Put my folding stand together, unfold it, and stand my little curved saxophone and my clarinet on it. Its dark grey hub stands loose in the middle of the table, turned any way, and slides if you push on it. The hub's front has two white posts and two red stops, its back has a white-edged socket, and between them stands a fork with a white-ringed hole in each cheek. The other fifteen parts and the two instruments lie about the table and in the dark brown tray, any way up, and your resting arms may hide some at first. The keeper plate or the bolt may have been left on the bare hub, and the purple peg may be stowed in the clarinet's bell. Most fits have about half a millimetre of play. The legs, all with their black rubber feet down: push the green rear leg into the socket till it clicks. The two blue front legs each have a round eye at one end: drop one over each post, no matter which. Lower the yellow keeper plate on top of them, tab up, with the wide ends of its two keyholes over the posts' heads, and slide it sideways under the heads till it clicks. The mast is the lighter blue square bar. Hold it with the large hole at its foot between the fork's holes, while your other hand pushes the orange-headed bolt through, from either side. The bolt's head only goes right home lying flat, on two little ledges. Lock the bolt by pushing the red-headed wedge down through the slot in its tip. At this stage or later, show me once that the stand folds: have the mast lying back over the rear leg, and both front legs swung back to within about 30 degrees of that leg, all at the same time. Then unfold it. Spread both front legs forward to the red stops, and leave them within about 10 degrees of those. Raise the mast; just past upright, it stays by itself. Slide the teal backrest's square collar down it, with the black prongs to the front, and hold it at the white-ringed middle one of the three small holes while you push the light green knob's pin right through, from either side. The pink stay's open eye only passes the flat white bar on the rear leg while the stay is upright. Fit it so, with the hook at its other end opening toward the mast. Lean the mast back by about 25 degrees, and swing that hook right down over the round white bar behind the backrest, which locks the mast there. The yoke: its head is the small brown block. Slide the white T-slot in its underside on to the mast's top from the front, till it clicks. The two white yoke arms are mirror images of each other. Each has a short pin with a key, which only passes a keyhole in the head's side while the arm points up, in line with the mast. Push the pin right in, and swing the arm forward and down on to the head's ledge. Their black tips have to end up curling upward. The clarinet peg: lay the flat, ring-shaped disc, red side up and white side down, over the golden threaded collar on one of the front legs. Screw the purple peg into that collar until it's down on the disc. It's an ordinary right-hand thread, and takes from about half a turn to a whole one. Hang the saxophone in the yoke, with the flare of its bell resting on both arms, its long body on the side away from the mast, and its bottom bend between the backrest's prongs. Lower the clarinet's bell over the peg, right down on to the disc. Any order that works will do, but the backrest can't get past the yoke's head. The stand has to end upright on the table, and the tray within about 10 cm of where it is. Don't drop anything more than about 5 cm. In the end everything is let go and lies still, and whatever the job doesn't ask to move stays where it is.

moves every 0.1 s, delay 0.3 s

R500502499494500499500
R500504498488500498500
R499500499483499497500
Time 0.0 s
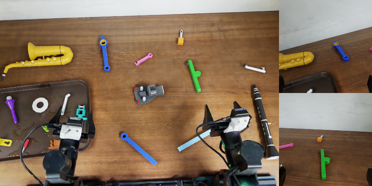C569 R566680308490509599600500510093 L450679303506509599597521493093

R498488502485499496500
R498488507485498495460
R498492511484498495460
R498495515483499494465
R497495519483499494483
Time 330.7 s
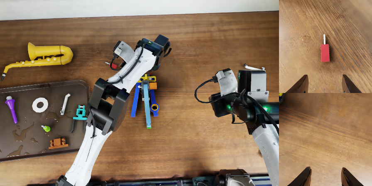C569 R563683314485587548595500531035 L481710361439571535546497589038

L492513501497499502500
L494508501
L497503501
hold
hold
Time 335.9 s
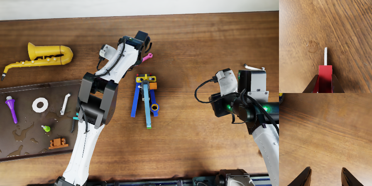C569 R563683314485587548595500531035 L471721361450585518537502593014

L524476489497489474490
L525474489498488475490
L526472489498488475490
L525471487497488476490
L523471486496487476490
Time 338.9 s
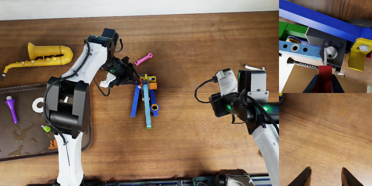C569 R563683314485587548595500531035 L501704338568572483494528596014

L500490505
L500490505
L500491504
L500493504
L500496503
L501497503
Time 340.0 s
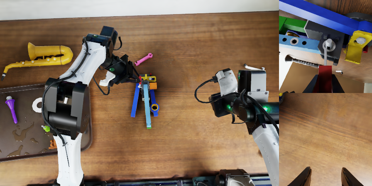C569 R563683314485587548595500531035 L500701339569571485492527596014

L501500500
L503501499
L504501500500501500490
L505501500
L504501500
L504503499
L504504498
L504505498
L504505497
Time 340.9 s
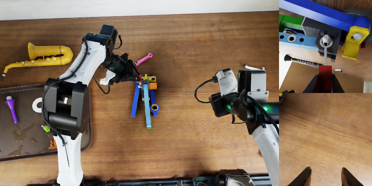C569 R563683314485587548595500531035 L501700340569571486492526596014

L503505498
L502505498
L501505499
L501505498
L501505499
L501505499
L501504499
L500503499
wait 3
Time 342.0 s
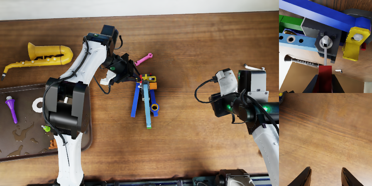C569 R563683314485587548595500531035 L501701340569571486492526596014

L501501499
L501502498500501500490
L501502498
L501502498
L501502499
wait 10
L500502499
L501504499
L501505499498501500490
L501507498
L501505500
hold
hold
hold
hold
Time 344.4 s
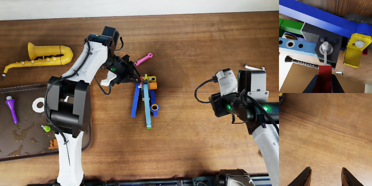C569 R563683314485587548595500531035 L501703339568571484493528596014

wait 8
L502500500
L503501500
L503502500
L504503499
L504503499
L504503499
L504503499
L504503499
L503503499
L501503499
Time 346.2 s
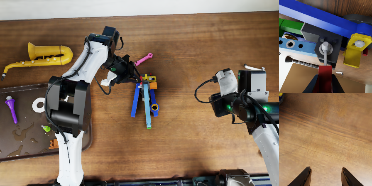C569 R563683314485587548595500531035 L501703339568571484494528596014

L501503499
L501502499
L501502499
L500502499
L501502499
L500503499
L500503499
L500502499
L500502499
L500502499
L497502499502499499490
L495502499505497497490
L493502497507496496490
L489503495506495498490
L487503494506495499490
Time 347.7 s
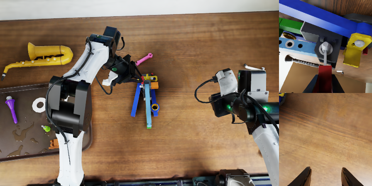C569 R563683314485587548595500531035 L503703340570570485494526596014

L485503494505494499490
L487503494506495501490
L489502493506496503490
L489498493507497504490
L489491494509497504490
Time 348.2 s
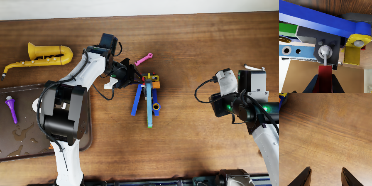C569 R563683314485587548595500531035 L504705339576565496493515599014

L489491495506497504490
L489491495503497504490
L489492496501497503490
L489492496501497503490
L489491496500497503490
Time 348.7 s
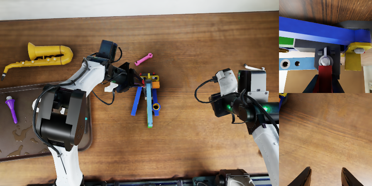C569 R563683314485587548595500531035 L504707338576565502493505600014

L489491496500497503490
L491492498500497502490
L492493500501497501490
L495495501
L497496501
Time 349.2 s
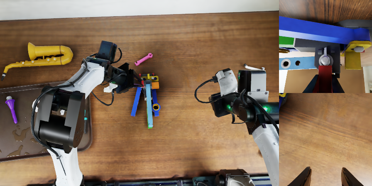C569 R563683314485587548595500531035 L503707337575566503492504600014

L497498502
L498499502
L498499502
L498499502
L498499502
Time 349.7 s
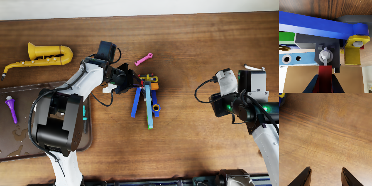C569 R563683314485587548595500531035 L502705336574567505491504600014

L498499502
L498500502
L498500502
L499500502
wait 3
L500503501
L500506500499500501490
L500507499
L501510500
L501513499
L501514499
L501513499
L501512499
